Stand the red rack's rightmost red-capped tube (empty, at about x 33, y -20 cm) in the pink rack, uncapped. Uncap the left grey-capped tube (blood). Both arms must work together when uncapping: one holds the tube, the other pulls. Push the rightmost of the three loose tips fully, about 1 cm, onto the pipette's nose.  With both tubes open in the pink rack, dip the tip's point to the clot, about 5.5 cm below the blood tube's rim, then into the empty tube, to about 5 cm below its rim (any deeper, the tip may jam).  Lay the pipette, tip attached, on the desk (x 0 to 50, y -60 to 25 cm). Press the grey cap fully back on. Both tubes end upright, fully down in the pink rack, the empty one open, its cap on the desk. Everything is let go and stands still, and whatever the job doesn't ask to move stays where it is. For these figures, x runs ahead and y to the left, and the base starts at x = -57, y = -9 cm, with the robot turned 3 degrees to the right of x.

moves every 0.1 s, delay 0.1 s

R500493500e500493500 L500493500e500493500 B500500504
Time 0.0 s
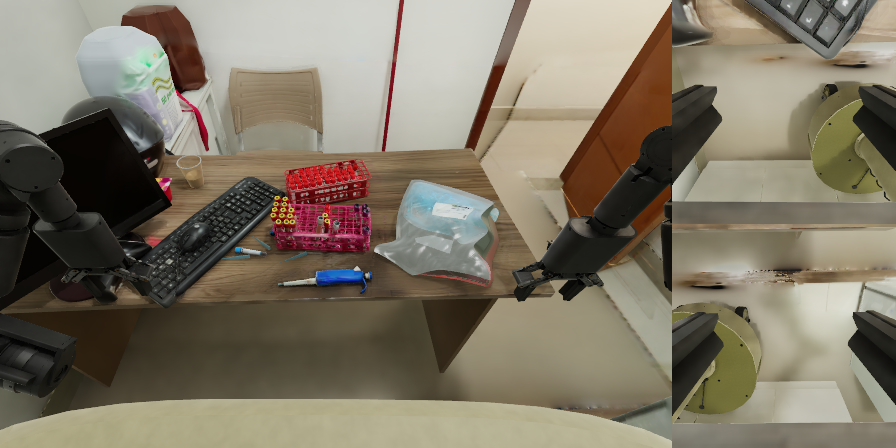C546 R603641335499600497600501504079e629602296 L394643336500600496600500504079e378606295 E500547

R502485500e501485500 L503485501e501486501
R502482500e500481498 L503483501e502481498
R502480500e500479498 L502481500e502480498
R502481500e501480499 L502481500e502481500
R502482500e501481497 L503483501e502481498
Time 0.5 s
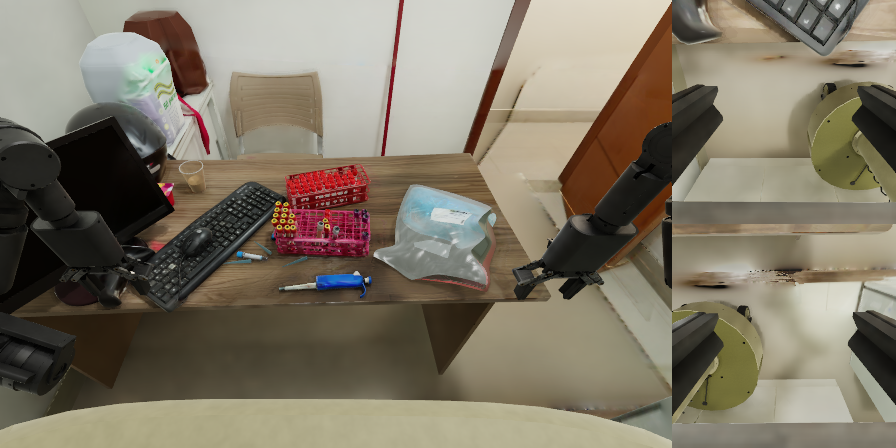C547 R602644335498600497600502502079e629607295 L394646337500600496600500503079e378610297 E500547

R502480499e500479497 L503481501e502479498
R502481499e501480499 L503481500e502481499
R502482500e500480497 L503483500e503481497
R503480500e500479497 L502481501e502479497
R502481500e500480498 L502481501e502480499
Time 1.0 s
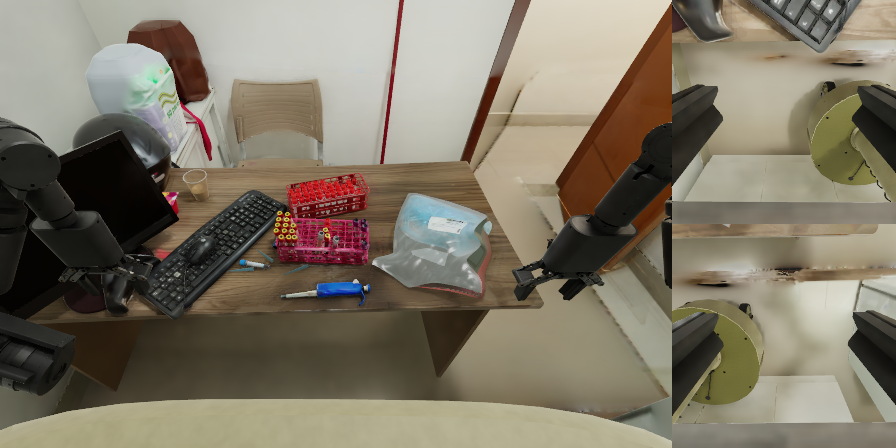C547 R603643333498600497600502502079e630606294 L395646336500600496600500503079e378610296 E500547

R502482500e500480496 L503482501e503480497
R502480500e500478496 L503481500e503479497
R502481500e500479498 L503481500e502480498
R502481500e501481499 L503481501e501481500
R502482500e500481497 L503483501e502481498
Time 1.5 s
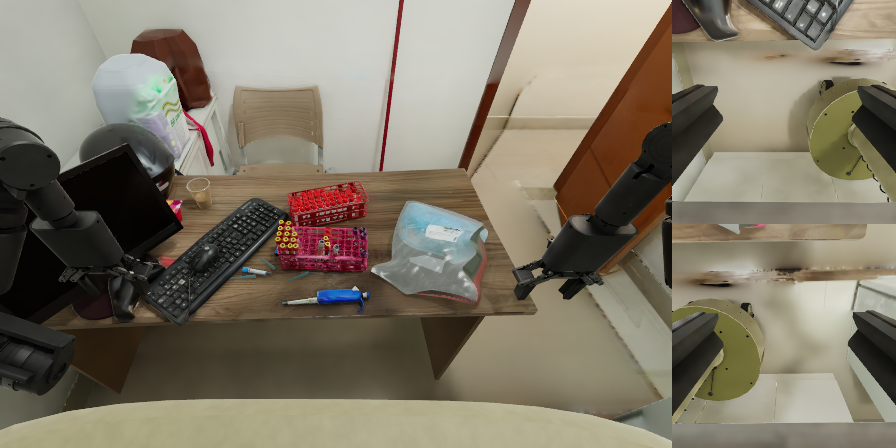C547 R604641331498600497600502502079e630604291 L395644334500600496600501503079e379608294 E500547

R502480499e500479497 L503481500e502480498
R502481499e501480499 L503481500e502481499
R502482500e500480497 L503483501e503481497
R503480500e500479497 L503482501e502479497
R502481500e500480498 L502481500e502480498
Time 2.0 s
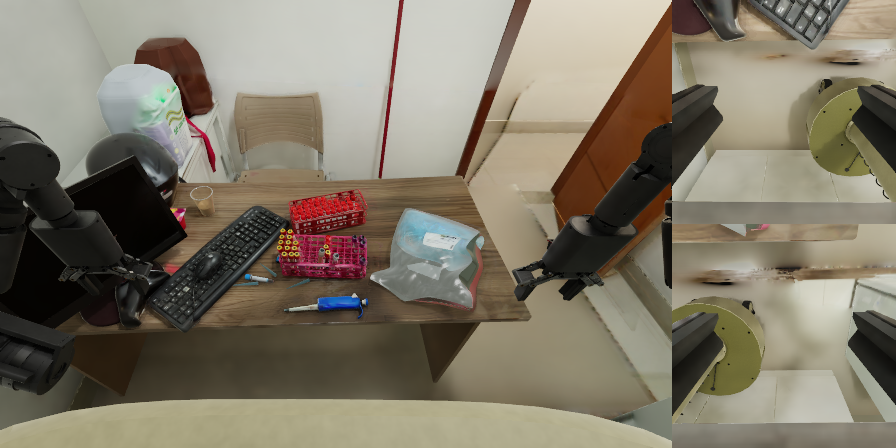C547 R603639334498600497600502504079e630602295 L395642335500600496600500504079e378606294 E500547

R502482500e500480496 L502482500e503480497
R502480500e500478497 L503481500e503479497
R502481500e500480498 L503482501e502480498
R502482500e499480496 L503483501e502480496
R502481499e500478496 L503481500e503478496
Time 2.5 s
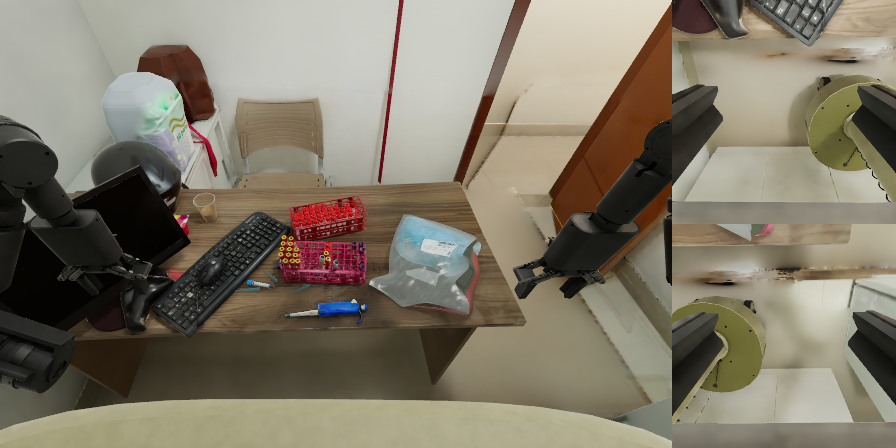C547 R604644335499600497600502502079e631607296 L396646337500600496600501503079e380611298 E500547

R502481500e500479497 L503481500e502480498
R502480500e500480499 L503481501e502480499
R502483500e500482497 L502484501e502482497
R502489500e500487497 L502490500e502488497
R503496500e499494495 L503497500e503494496
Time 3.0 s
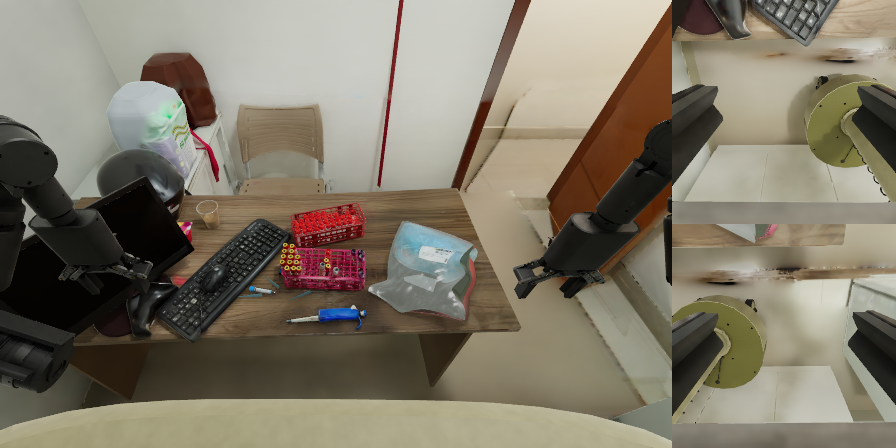C546 R601639333498600497600502502079e627603293 L392642337500600496600500502079e375606297 E500547

R503497499e501496498 L503497500e503496499
R502499500e501498499 L503499501e502499500
R502498500e501498500 L503499501e501499500
R502498500 L503499501
hold
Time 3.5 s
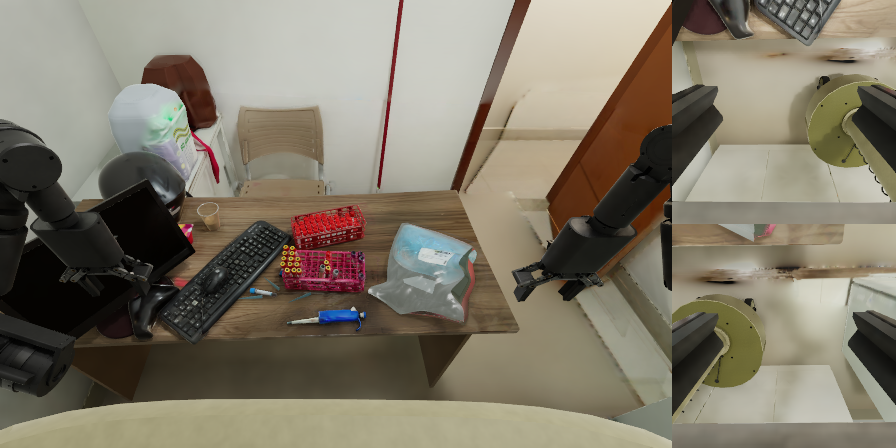C547 R602641329499600497600501502079e628603289 L393643333499600496600501502079e377607292 E500547

hold
hold
R498501501500502500500 L505504503502501499500
R495503502500504500500 L510508506503502498500
R489506504500508500500 L521519512506505496500
R484509507500512500500e496499502 L531527519510508494500e495515483
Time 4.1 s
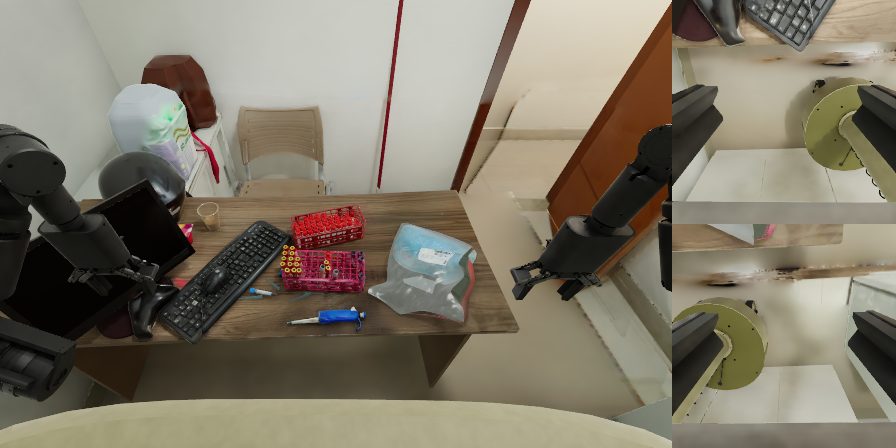C547 R601641330499600497600501497079e626604290 L397646335502600500600498500079e377609290 E500547

R477514509500516500500e492500503 L542536525513510491500e496521476
R473516511500519499500 L549543529514512490500
R469518512500521499500 L554543525515512490500
R467519513501522500500 L556540519516512489500
R468519513501522500500 L561535506517513488500
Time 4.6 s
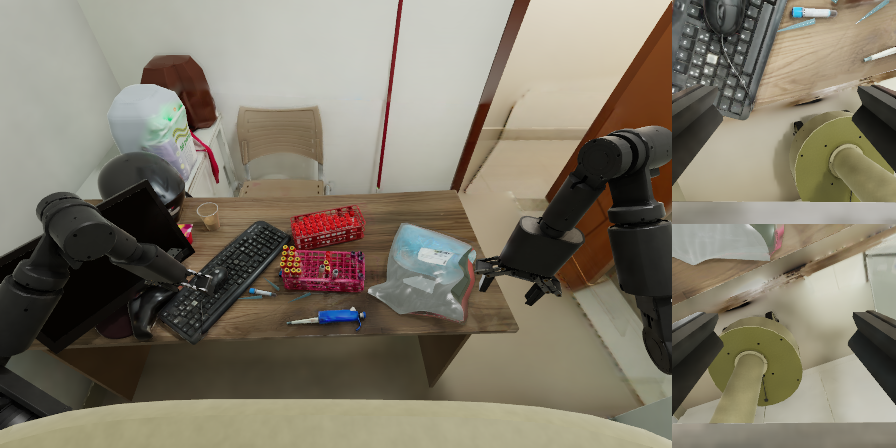C547 R588652339499600498592500461079e617609294 L423669352522595523596484475079e378624279 E500547

R467519512500522500500e471505502 L567532495518513488500
R468519512500523500500e472503501 L569528486518514488500
R468519513500522500500 L568524482518514487500
R467519513500522500500 L565511471517514487500
R467519513500523500500 L562499461517514488500
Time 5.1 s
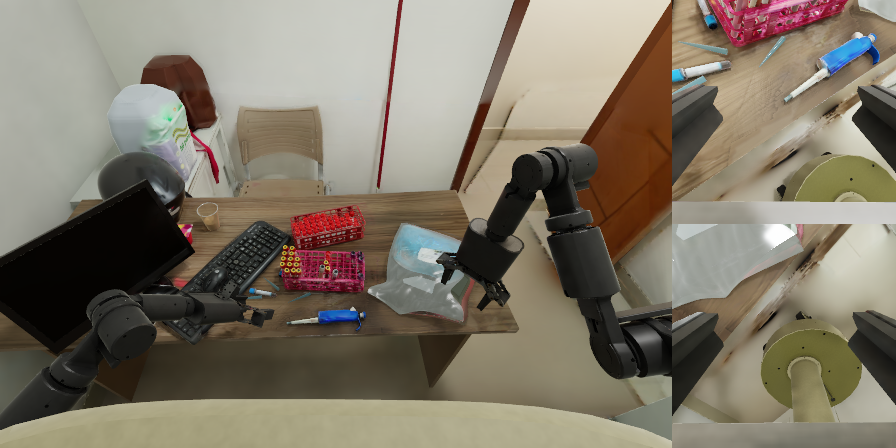C547 R572663346499600499566500425079e601612294 L459682348551574543579478443079e382636251 E500547

R467518513500522500500 L561493456518514488500
R467519513500522500500 L559492453517513487500
R469518512501521500500 L557493450517513487500
R470517511500520500500 L553495449518514487500
R474514510500518500500 L547498450516513489500e477494505
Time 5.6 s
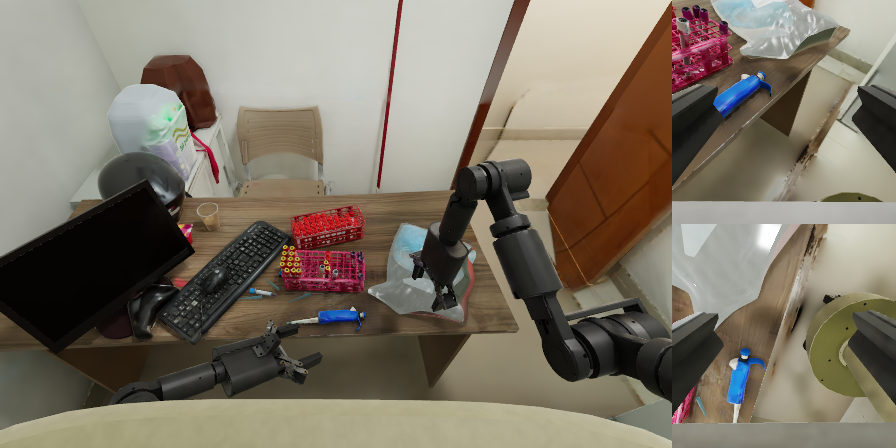C547 R553675352499600499525499403079e582611294 L495678320581539545552488416079e380637230 E500547

R477512509500515500500 L540498456514511490500
R482509508500512500500 L532497466512509492500
R486507505500509499500 L525499473509507494500
R491505504501506500500 L517499482506505496500
R494502503501503500500e502496503 L510499490504503497500
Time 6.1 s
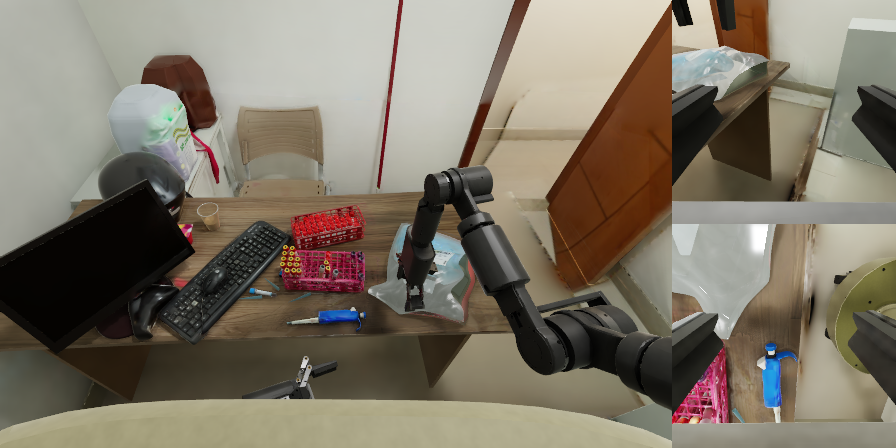C547 R545679356499600499505499400079e574607295 L511678302591520537538498408079e374636236 E500547

R497501501e504496504 L504499495
hold
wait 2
B505499502
B510498504
B514498505
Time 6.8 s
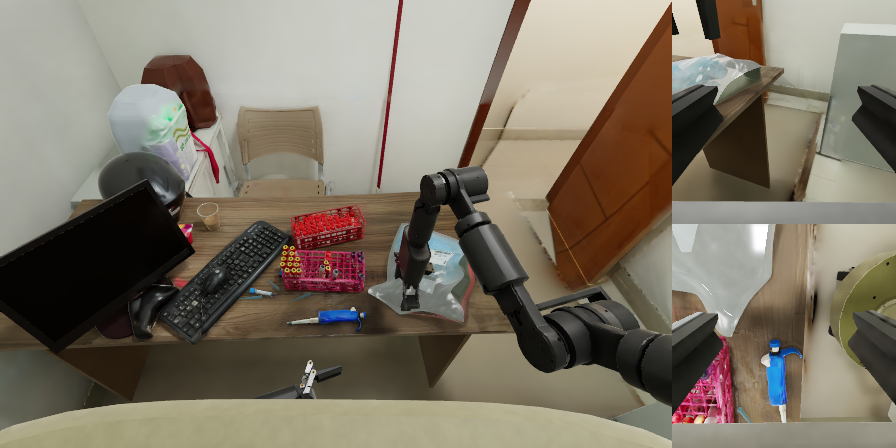C547 R544680357499600500502500400079e574607296 L512678301592517536537500407079e374636239 E500547

B518497506
B519497506
B519496506
B519496507
B519496507
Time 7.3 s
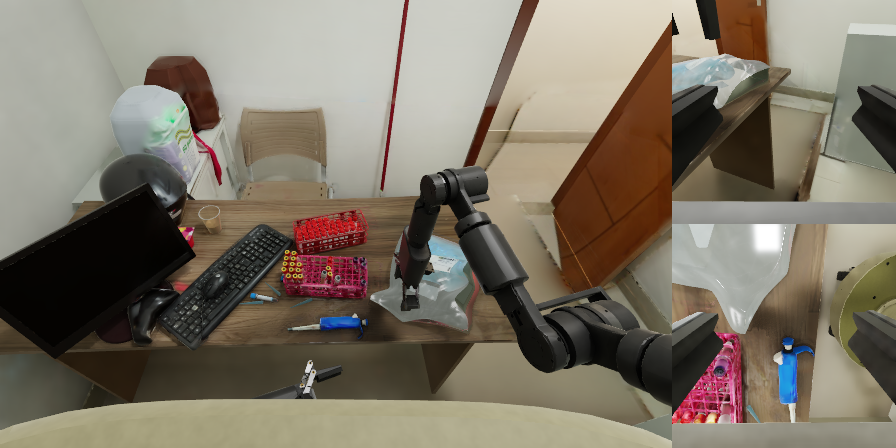C546 R538676360499600500502500400079e568603298 L506674304592517536536500407079e368632242 E500547

B519496507
B519497507
B519497507
B519497507
B519496507
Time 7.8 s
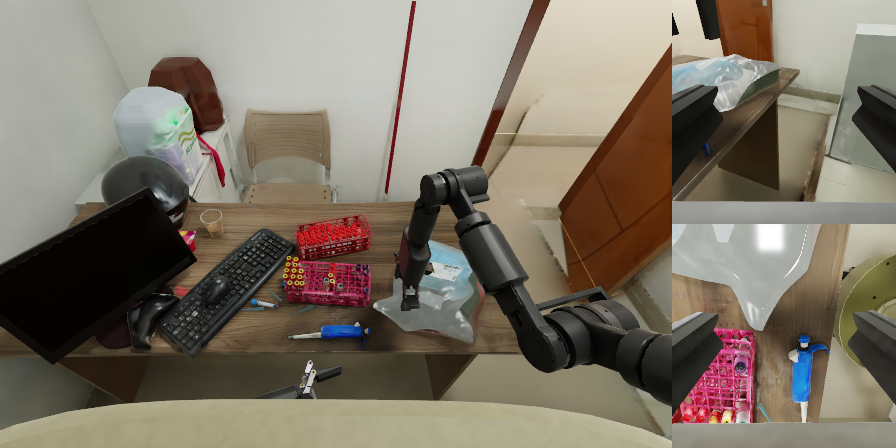C547 R544680358499600500503500400079e575607297 L513678302591517537538500407079e376637237 E500547

B519496507
B519496507
B519496507
B519496507
B519496507
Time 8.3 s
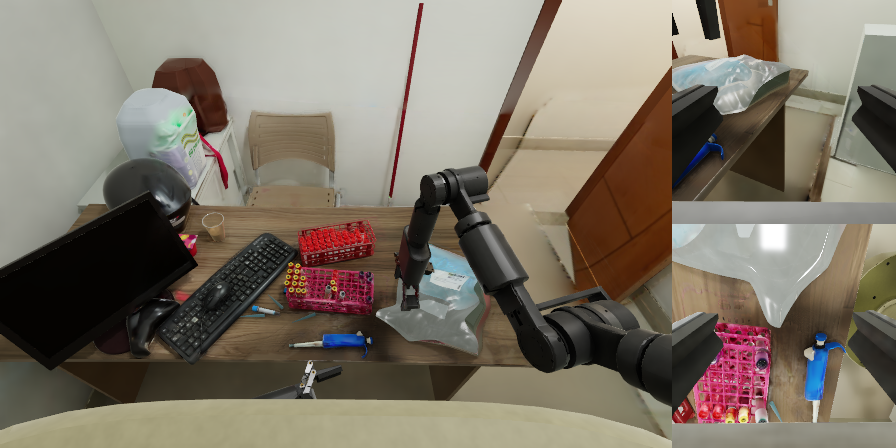C546 R543680360499600500506500400079e575606300 L513678304590517539540500408079e378636236 E500547

B519497507
B519497507
B519497507
B519496507
B519496507
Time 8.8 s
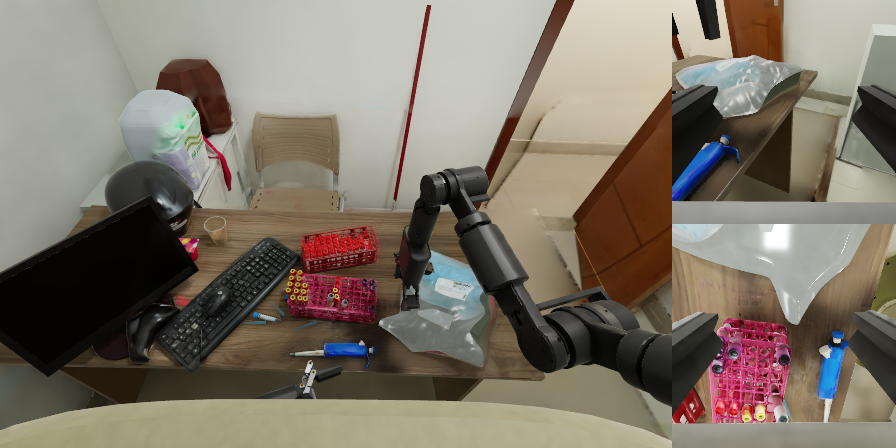C547 R542679357499600500503500400079e573606295 L511678301591517537537500407079e373636238 E500547

B519496507
B519496507
B519496506
B519496507
B519496507
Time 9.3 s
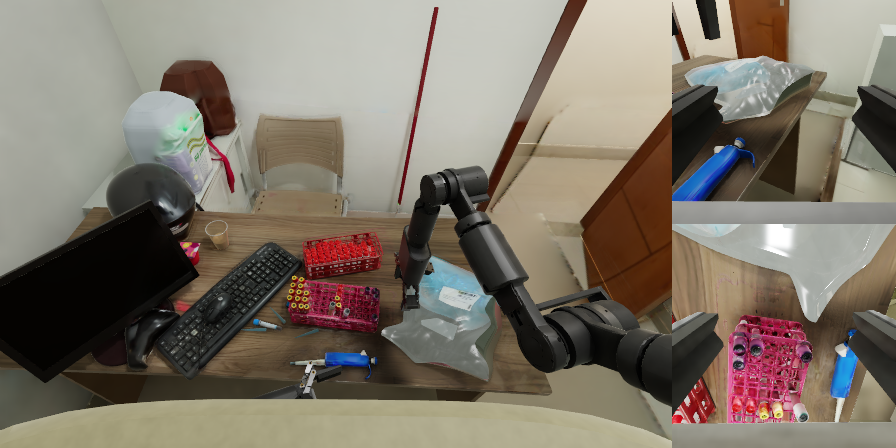C547 R544682359499600500503500400079e574608298 L512680303591517537537500407079e375638240 E500547

B519496507
B519497507
B519497507
B519497507
B519496507
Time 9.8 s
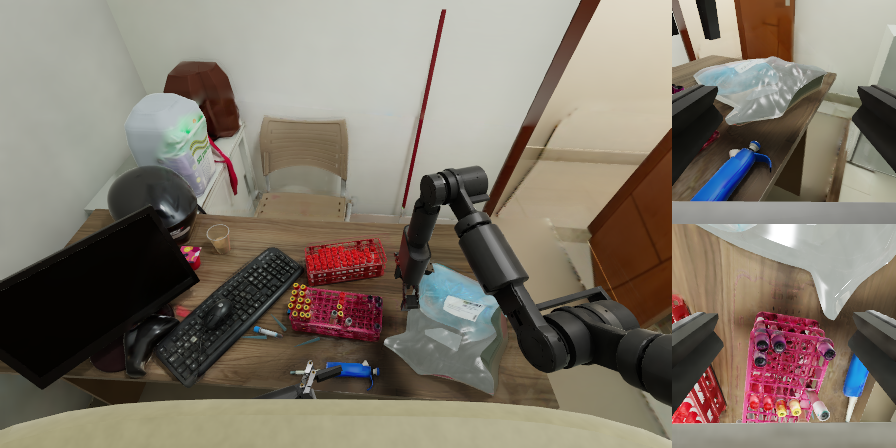C547 R542678358499600500504500400079e573605297 L511676302591517537538500408079e374634237 E500547

B519496507
B519496507
B519496507
B519496507
B519496507
